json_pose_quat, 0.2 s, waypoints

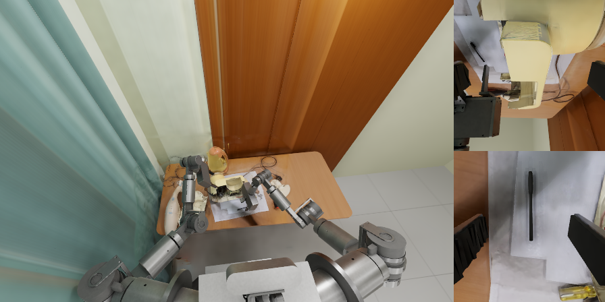R 488 -77 68, -4 20 -98, 98 20 0, 67. L 623 121 219, 6 -50 -86, 99 12 0, 96. Camera -58 69 1350, 63 -4 -77, -10 -99 -3
{"right": {"position": [0.488, -0.077, 0.068], "rotation": [0.080, -0.630, -0.770, -0.065], "gripper": 0.067}, "left": {"position": [0.623, 0.121, 0.219], "rotation": [0.196, 0.641, 0.722, -0.171], "gripper": 0.096}}

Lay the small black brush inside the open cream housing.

{"right": {"position": [0.489, -0.070, 0.067], "rotation": [0.081, -0.621, -0.777, -0.066], "gripper": 0.066}, "left": {"position": [0.626, 0.117, 0.215], "rotation": [0.195, 0.641, 0.723, -0.169]}}
